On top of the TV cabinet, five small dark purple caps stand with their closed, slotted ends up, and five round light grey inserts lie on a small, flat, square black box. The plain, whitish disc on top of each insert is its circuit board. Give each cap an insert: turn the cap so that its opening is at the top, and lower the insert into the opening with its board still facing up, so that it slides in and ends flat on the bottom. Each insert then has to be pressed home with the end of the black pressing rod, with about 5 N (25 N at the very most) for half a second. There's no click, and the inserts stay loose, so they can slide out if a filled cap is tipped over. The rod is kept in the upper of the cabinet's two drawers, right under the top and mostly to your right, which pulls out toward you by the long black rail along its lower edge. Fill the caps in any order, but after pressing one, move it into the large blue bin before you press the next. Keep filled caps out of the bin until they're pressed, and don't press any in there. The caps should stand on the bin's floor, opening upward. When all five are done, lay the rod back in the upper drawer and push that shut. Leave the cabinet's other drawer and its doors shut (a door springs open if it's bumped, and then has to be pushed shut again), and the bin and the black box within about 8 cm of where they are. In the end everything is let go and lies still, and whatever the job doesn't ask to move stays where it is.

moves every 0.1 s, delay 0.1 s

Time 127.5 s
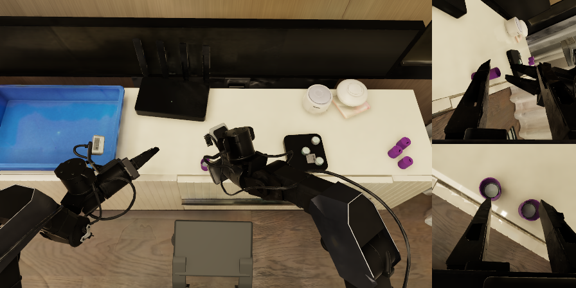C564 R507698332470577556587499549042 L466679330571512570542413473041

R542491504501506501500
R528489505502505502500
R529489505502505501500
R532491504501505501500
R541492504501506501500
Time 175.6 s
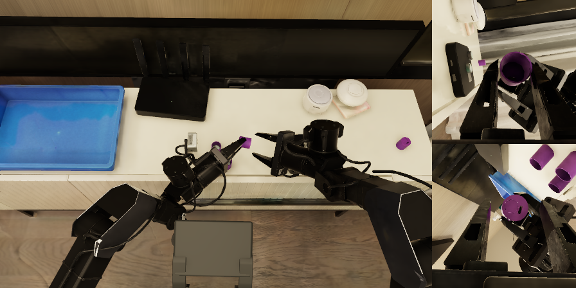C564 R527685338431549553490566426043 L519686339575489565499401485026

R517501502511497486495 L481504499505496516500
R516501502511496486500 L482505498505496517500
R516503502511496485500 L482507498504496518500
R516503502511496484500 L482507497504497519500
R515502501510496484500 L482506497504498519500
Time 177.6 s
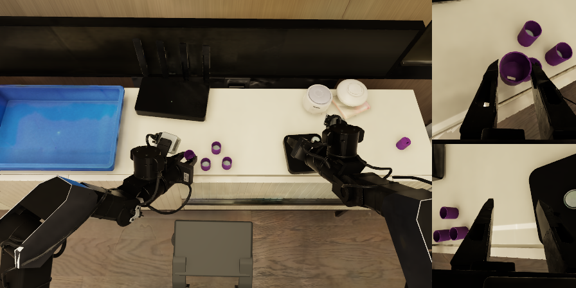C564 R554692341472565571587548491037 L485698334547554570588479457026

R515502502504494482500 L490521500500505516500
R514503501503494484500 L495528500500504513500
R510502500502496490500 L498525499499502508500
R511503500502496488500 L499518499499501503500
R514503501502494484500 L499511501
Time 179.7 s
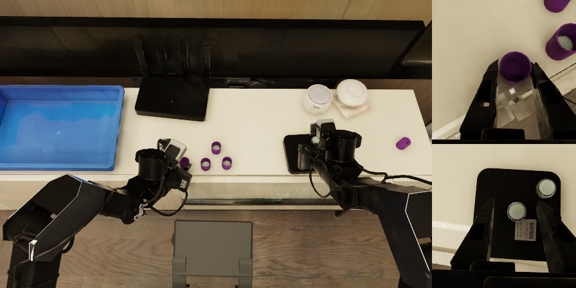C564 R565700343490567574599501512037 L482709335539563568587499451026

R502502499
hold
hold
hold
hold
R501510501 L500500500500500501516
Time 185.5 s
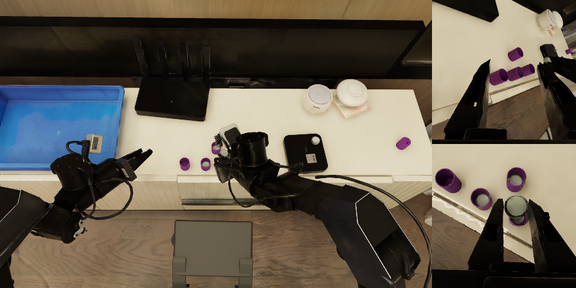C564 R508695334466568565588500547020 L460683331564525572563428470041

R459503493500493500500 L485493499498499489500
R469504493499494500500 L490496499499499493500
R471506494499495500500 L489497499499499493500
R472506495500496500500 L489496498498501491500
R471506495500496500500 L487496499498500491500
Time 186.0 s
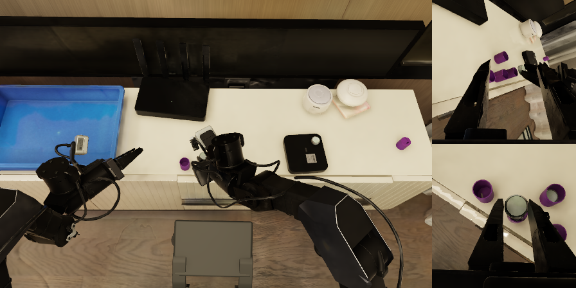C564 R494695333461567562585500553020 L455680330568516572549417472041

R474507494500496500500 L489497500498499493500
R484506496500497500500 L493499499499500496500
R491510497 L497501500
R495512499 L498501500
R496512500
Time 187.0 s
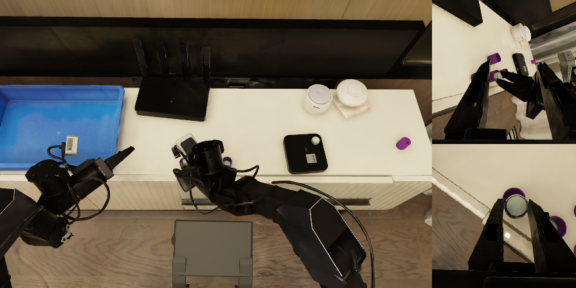C564 R485701331458567561582500557020 L452678330569512571542413474041

R500506501
R500506501
R501503501
R500502500
hold
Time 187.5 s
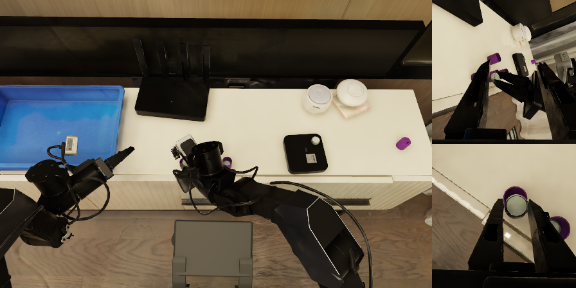C564 R484702331458567561582500557020 L452678330569512571542413474041

hold
R499503503
R497506505
R496508506
R496508505
R497507503
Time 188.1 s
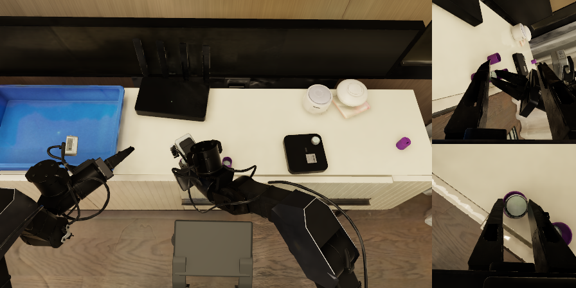C564 R483704333458567561582500557020 L452678330569512571542413474041

R499507501
R500508500
R500508500
R500508500
R500507500
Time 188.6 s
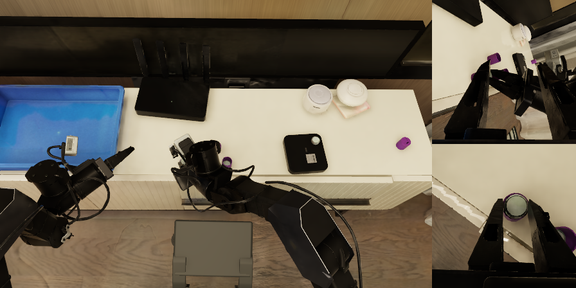C564 R483706333458567561582500557020 L452678330569512571542413474041

R500505499
R500502500
hold
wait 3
R500501499500499500515
R500501499500499500515
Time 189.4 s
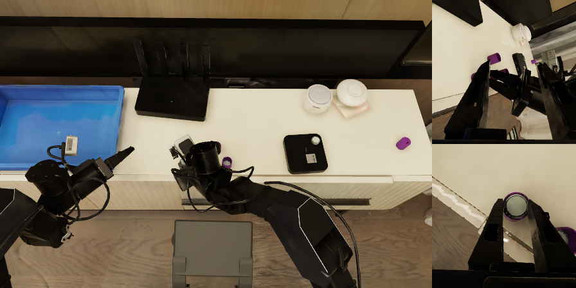C564 R483707333457567561582500557022 L452678330569512571542413474041

R501501500500500499510
hold
hold
hold
R502477501
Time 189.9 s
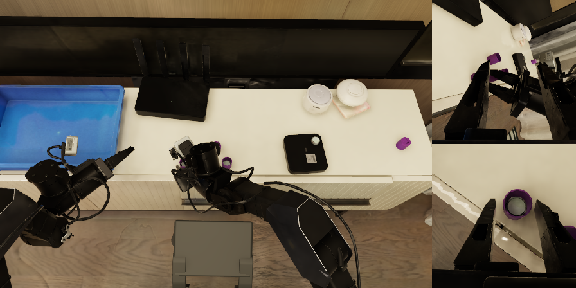C564 R483708333457567560582500558034 L452678330569512571542413474041

R505455501
R518455505500503502508
R529464509501505503508
R535481508500506501505
R538490507499506500500
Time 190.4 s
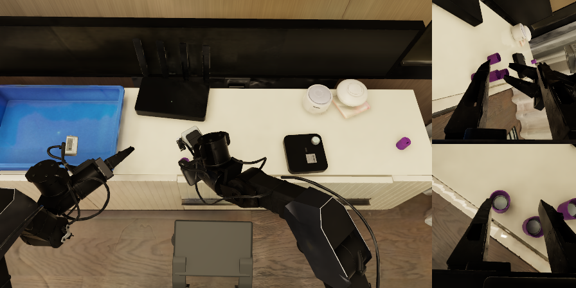C564 R490697333460569560583499556041 L452678330569512571542413474041

R539493507499506501500
R542493508500507501500
R531491507501505501500
R530492506500505501500
R533493506499505501500
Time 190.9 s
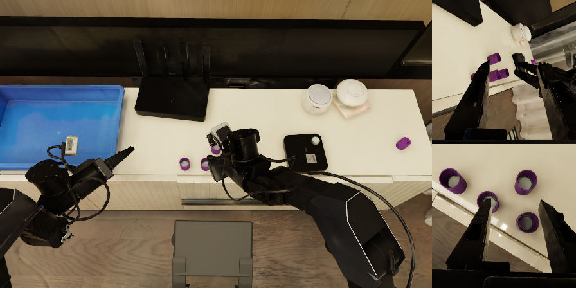C564 R506697335465571562587500549042 L452678330569512571542413474041

R541495507499506500500
R531494507500505500500
R530493506501506500500
R533494506500506501500
R540496506499506501500
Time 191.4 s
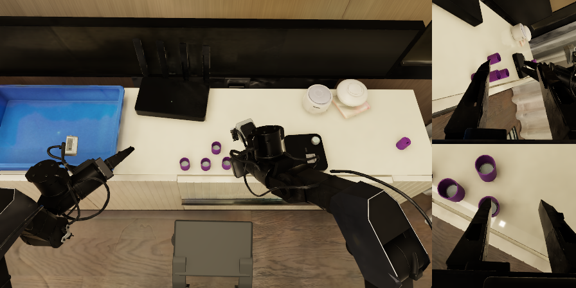C564 R520697337470572563590500543042 L452678330569512571542413474041

R531494506500505500500
R531494506501505500500
R533495505500506501500
R541497506500507500500
R530495505500505500500
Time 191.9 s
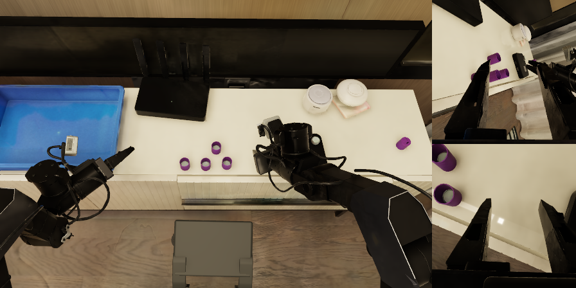C564 R536697339475573563593501536042 L452678330569512571542413474041

R530495505500505500500
R533496505500505500500
R541497506500507500500
R530497504500505500500
R530497504500505500500
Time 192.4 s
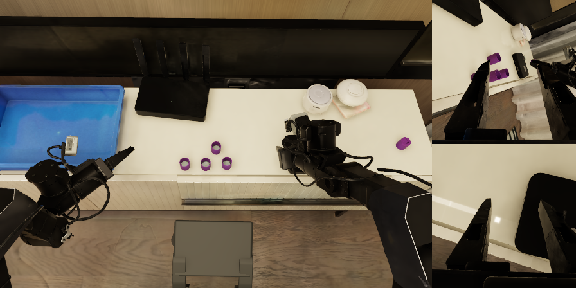C564 R551696341480574565596501529042 L452678330569512571542413474041

R533497504500505500500
R542498505499507499500
R531497503500505500500
R530497504500505500500
R533496505500506500500
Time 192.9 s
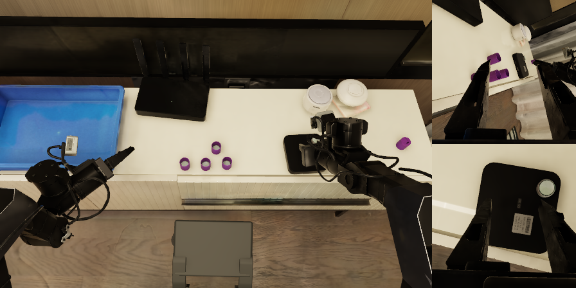C564 R566696342485575565598500522042 L452678330569512571542413474041

R541497506500507500500
R530497505500505500500
R530498504500505500500
R533499504500505500500
R541499505500507499500
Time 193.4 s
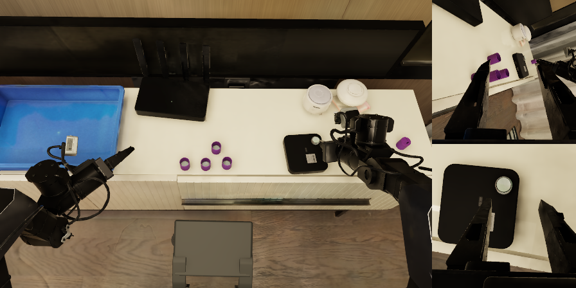C564 R580695344490574566599501515042 L452678330569512571542413474041

R530500504500505500500
R529501504500505500500
R534501504499506500500
R541501505499507500500
R530501504500505500500
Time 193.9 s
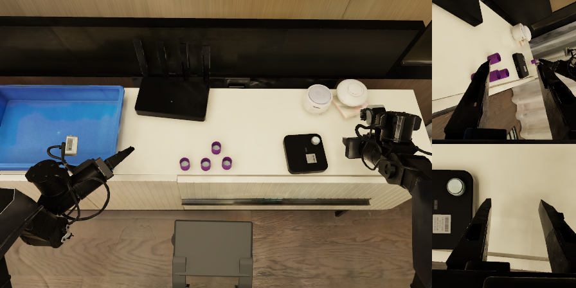C564 R595694346496575566600500507042 L452678330569512571542413474041

R530502504500505500500
R533501504500505500500
R541501505500507500500
R530502503499505500500
R530503503499505500500
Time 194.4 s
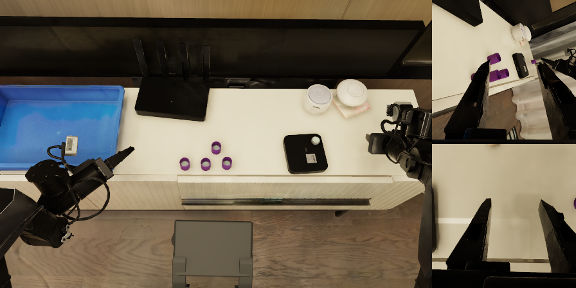C564 R611694348501575567600499499042 L452678330569512571542413474041

R533502504500505500500
R541501505500506500500
R530503502500505500500
R529505502500505500500
R527505503500504500500
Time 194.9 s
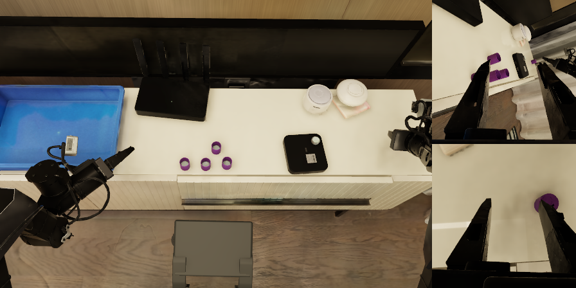C564 R625694350506574567600499492042 L452678330569512571542413474041

R529504504500505500500
R525505502500504501500
R516505501
R509509500499502500500
R504511500
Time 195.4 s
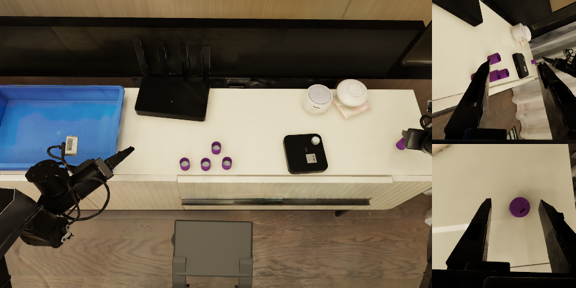C564 R635695351510574566599499487042 L452678330569512571542413474041

R502511501
R502510501
R502509501
R501509501
R501510500
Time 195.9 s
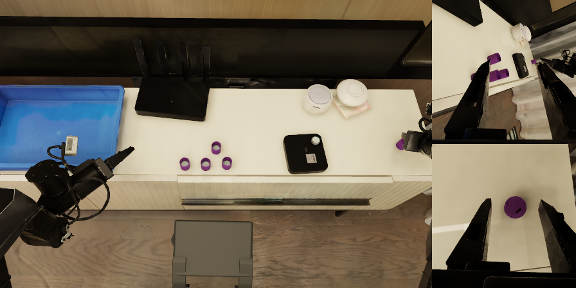C564 R637699351510574566599498486042 L452678330569512571542413474041

R501508500
R500505500
hold
hold
hold
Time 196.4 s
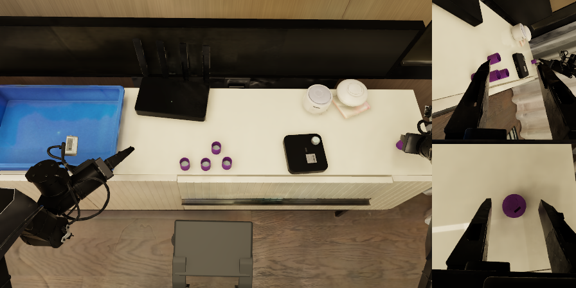C564 R637701351510575566599498486042 L452678330569512571542413474041

R499506502
R500512502
R500515501
R500515499
R500512500
R500509500
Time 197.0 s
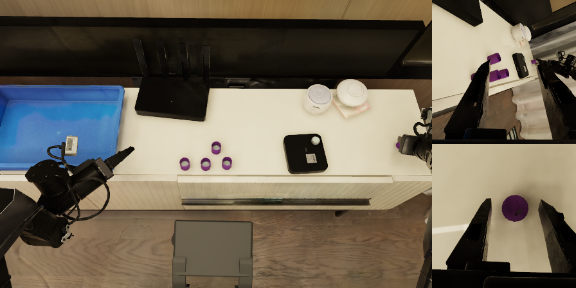C564 R637705352510574566599498486042 L452678330569512571542413474041

R500508500
R499509500
R499509500
R499506500500501501494
R500503499500501501494
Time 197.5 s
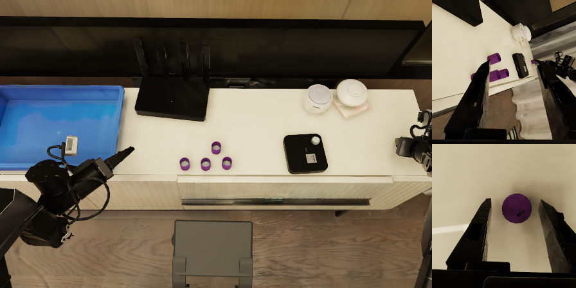C564 R637709352510574566599499486041 L452678330569512571542413474041

R500501500500500500488
R500500500500500500488
R499500500500500500488
R500500500500500500488
R500500500500500500488
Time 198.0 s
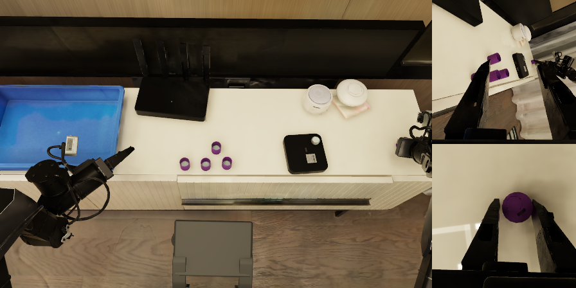C564 R637709352510574566599499485027 L452678330569512571542413474041

R500500500500500500494
R500500500500500500494
R500500500500500500494
R500500500500500500504
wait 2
R499485500501502506500
R498470500501505512500
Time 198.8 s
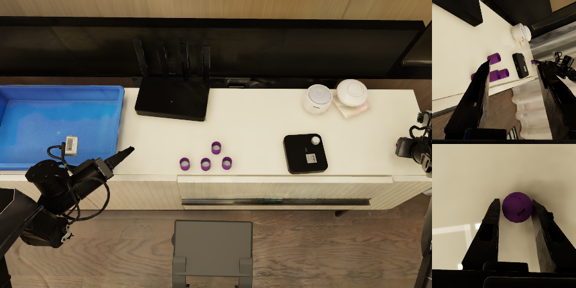C564 R637709352510575566599501485026 L452678330569512571542413474041

R499468500501504511500
R490467501503505511500
R477473498502506515500
R465482495501505516500
R460487496501504514500
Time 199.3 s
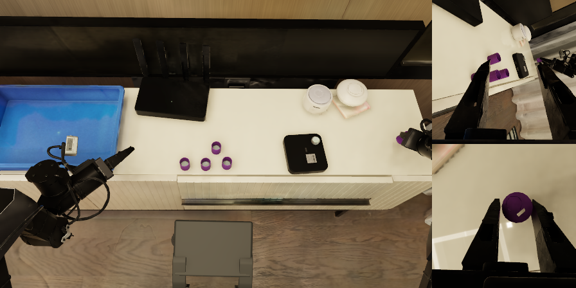C564 R631699351498575566594525475026 L452678330569512571542413474041

R464490497501503511500
R464489498501503511500
R462489497501504513500
R465491497500502512500
R464491497500502512500
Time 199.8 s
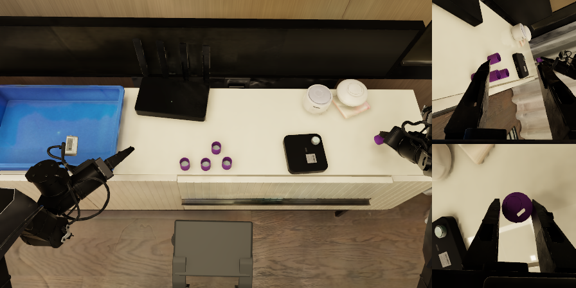C564 R614697349487573567583545467026 L452678330569512571542413474041

R463491497500504513500
R465493496500503511500
R464492496499502511500
R462491496498503513500
R466492497499502512500
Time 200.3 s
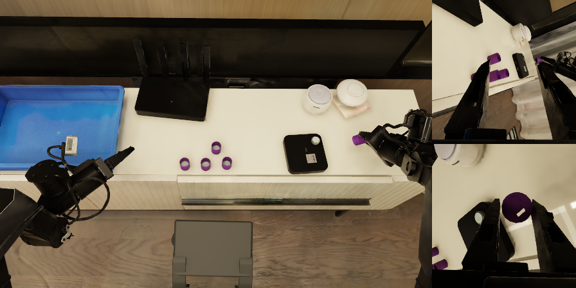C564 R598695347477571566569560459026 L452678330569512571542413474041

R465492496499502511500
R463493495498503513500
R465493496498502511500
R467493497498502510500 L515502504499500497500
R467493497498503511500 L529504507498500493500
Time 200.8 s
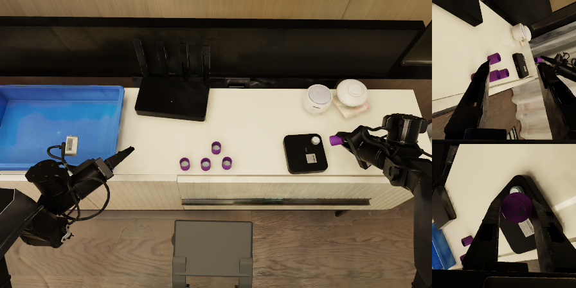C564 R582693345466568565553571453026 L452679330569512572542413475041

R466493496498502512500 L540505507498502491500
R478495497499501507500 L527504504499502494500
R478495497498501507500 L527503505499501494500
R472495496497502510500 L531502508499500492500
R466494496497502512500 L541504508498502491500
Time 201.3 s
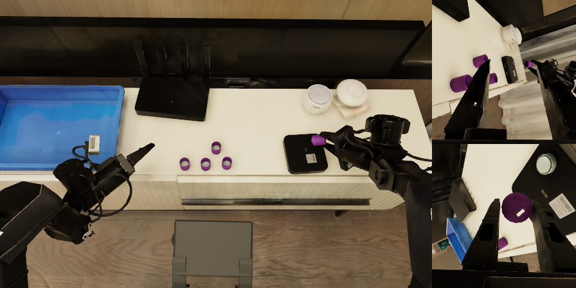C564 R569691344459565564538576447026 L466681333570506571531408478041

R477495497498501507500 L527504504498502495500
R478495497498501507500 L526503505499502494500
R473495496496502510500 L530503508499501492500
R466495495496502511500 L540506507498502491500
R477496497498500507500 L528505503498502495500
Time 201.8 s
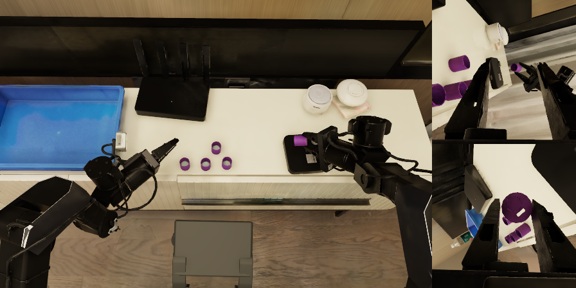C564 R557689343451561562522577441026 L480682337572499570519404480041

R477496497498500507500 L527502505499502495500
R474495497496502509500 L531502508498501493500
R466495495495502511500 L540505507497502491500
R477497496497500507500 L528506503498503494500
R476498496496500507500 L526504504499502495500
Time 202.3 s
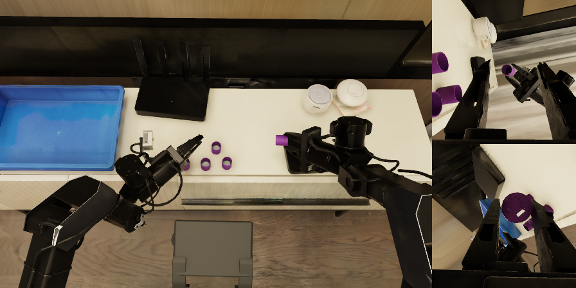C564 R544687341444557560509576436026 L495684339573494568507402483041

R473497496495502510500 L528503507498501494500
R469497496495501510500 L534503505498502494500
R478498497497500506500 L526505501498502496500
R482500497497500505500 L517502500
R483499498497501506500 L513500500
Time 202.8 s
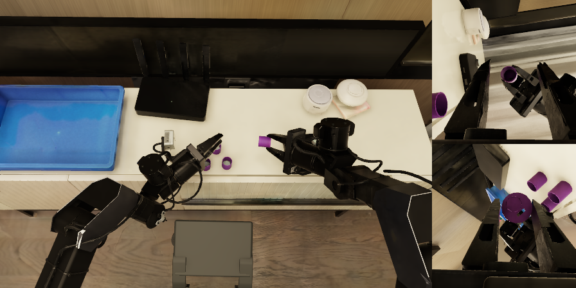C564 R534686340438554557497571430026 L506686342574489567499401486041

R483499498497500505500 L512499499
R486500498497500504500 L511500498
R489499499498500503500 L509501498500501499500
R491499499498500503500 L508500498
R491499499498500503500 L507500498
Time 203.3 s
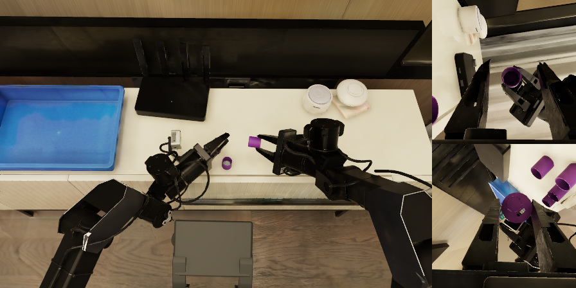C564 R527685339435552555491568427026 L510686342574488567497401486041

R491500499499500503500 L508500498
R491500499499500503500 L508500499
R494500499 L506501499
R497500500 L504501499
hold
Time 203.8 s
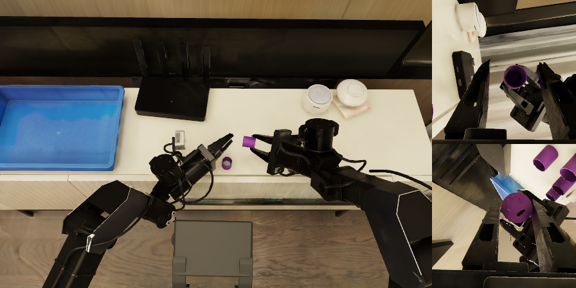C564 R524685339433550555488566426026 L513686341574488566497401486041

L502500499
hold
hold
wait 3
L507499498
L513498497
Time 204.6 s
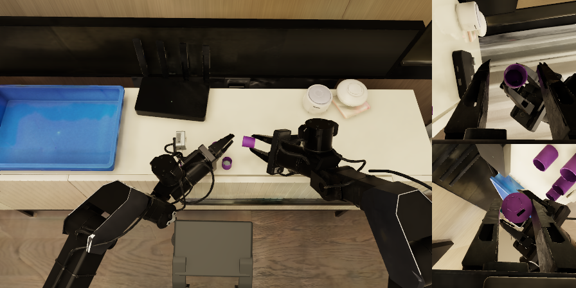C564 R524685339433550555488566426026 L513686341574488567497401486041

L516497495
L514499496
L510500498
L509501499
L507501499
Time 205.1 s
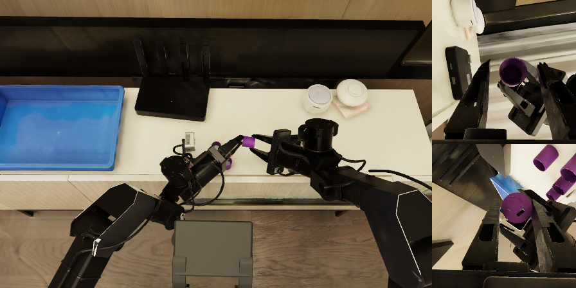C564 R524685339433550555488566426026 L519685340574488566497401486041

L507501499
L508500499
L507500498
L504500498500500500494
L501501500500500500494
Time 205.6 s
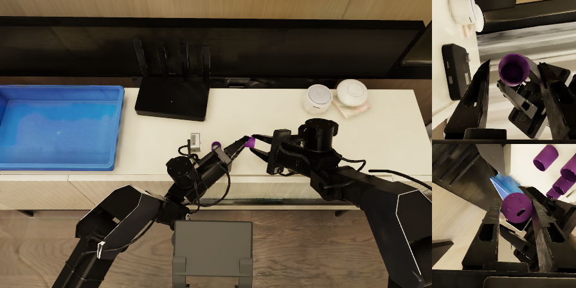C564 R524685339433550555488566426026 L522685339574488566497401486040

L500501501500500500488
L500501500500500500488
L500501500500500500488
L500500500500500500488
L500500500500500500488
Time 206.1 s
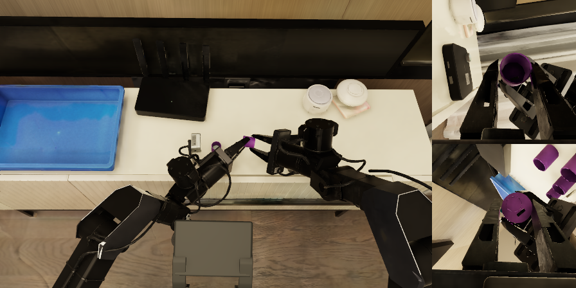C564 R524685339433550555488566426026 L523685339574488567497401486026

L500500500500500500494
L500500500500500500494
L500500500500500500494
L500500500500500500504
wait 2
R500500500499500500519
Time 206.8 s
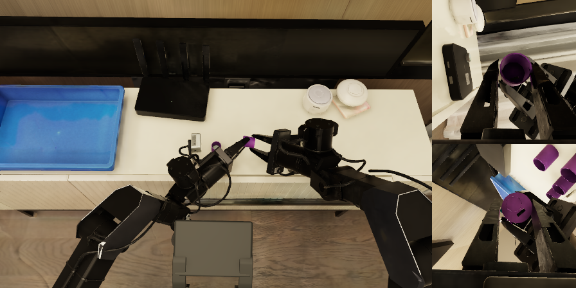C564 R524685339433550555488566426026 L523685339574488567497401486026

R500500500499500500519
R500500500500500500512
hold
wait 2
R510500499 L493500501
R520500497501500499500 L487501502500500501500
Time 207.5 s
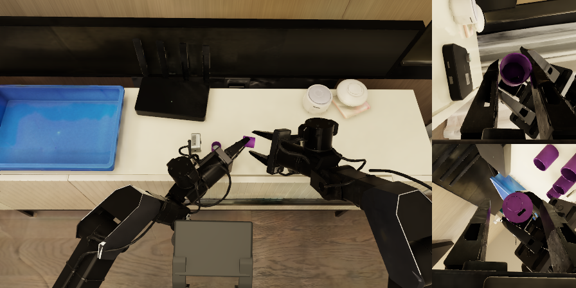C564 R524685339432550554488565425044 L523685339574488566497401486026

R525501500505498493494 L488502503503498508500
R523499504510496488494 L492502503505497514500
R519499505511495487495 L499503499506498516500
R518499505511495486500 L502503497506499517500
R518500506511494485500 L505505496505500518500
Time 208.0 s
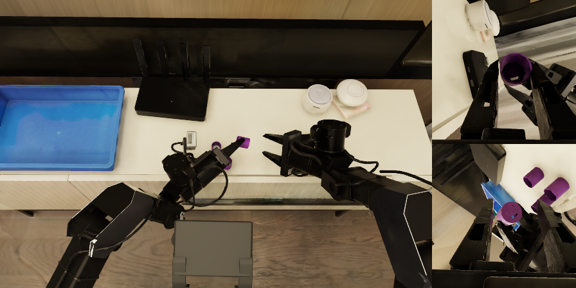C564 R533687338437554556504574433038 L519687340573497568517404478026

R518499506511494485500 L504504497505500518500
R518499506510494485500 L504502497506500518500
R518500506510493484500 L504503497506501518500
R518499506510493484500 L504503497505502517500
R518500506509493485500 L504502498505502517500
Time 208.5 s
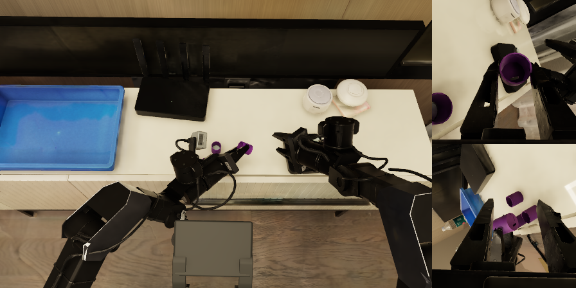C564 R541689341445560558534580450038 L521691338572515568547418468026

R517500506508493485500 L504502498506502518500
R517500506508493484500 L504502497506503518500
R517501506508492484500 L504502497505504517500
R517502505508492485500 L504502498505504517500
R518502506508492484500 L504502499505504517500
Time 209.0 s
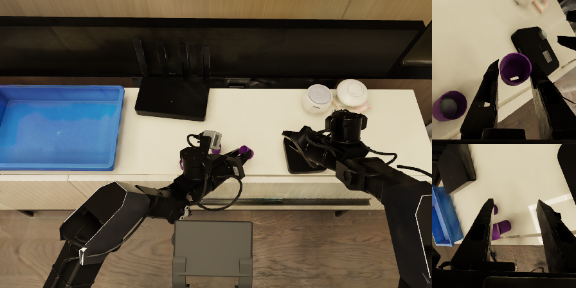C564 R548690343454565561561573469038 L522694337568532566569441458026

R518503505507492484500 L504502498505505517500
R517502505506491484500 L504503497505506517500
R517503505506491484500 L504503497504506517500
R517503505505491484500 L504503497504507517500
R518504505505491484500 L505504497504507517500
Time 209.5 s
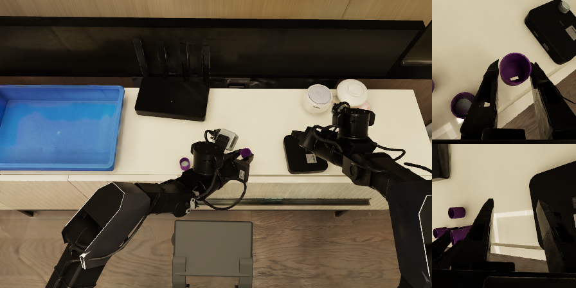C564 R556691345463569562583555489038 L523696336562546564578469446026

R518504506505491484500 L504508498503507517500
R518504505505491484500 L505510497503508517500
R517504505504491484500 L503521498502508515500
R516504504503491484500 L502529499502507512500
R511503503502495490500 L501525499501504508500
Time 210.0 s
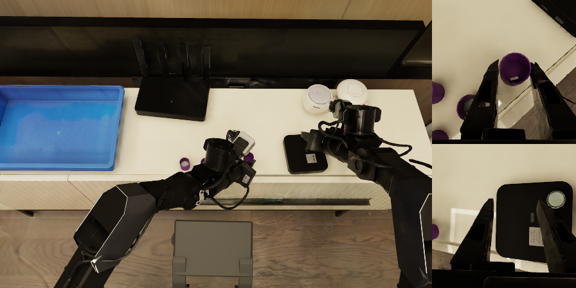C564 R565692348472572563595529509038 L525702335555559559575495434026

R511503503502495490500 L498518500500501504500
R514503504503491486500 L498510502
R516505505502490485500 L498504503
R516507505502492486500 L498502502
R511512503501495491500 L499500502
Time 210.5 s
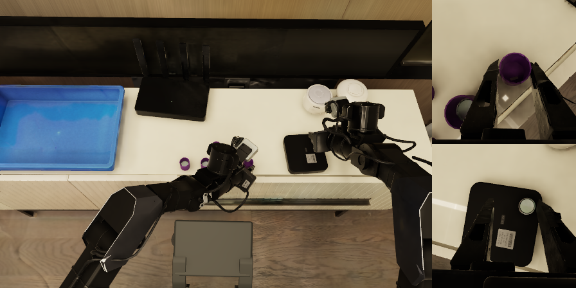C564 R571694350480575563597506524038 L525708335554561558574499433026

R505513501500498497500 L499500502
R502512500 L498501501
R502511499 L498501501
R502511499 L499499502
R502510499
